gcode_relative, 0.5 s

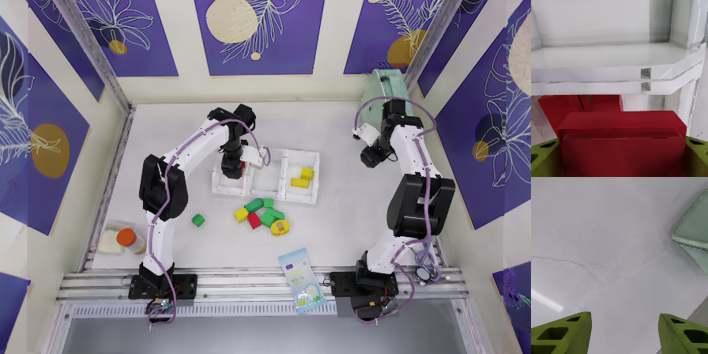R 382 -372 135, 29 -5 -96, 63 -75 23, 40. L 369 84 110, 7 -3 -100, -98 17 -8, 63. Camera -164 -11 946, 50 0 -86, -1 -100 -1

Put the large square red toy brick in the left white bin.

T2 G91 G1 X-1.9 Y-1.1 Z-0.4 A0.1 B0.3 C-0.2 S49.6
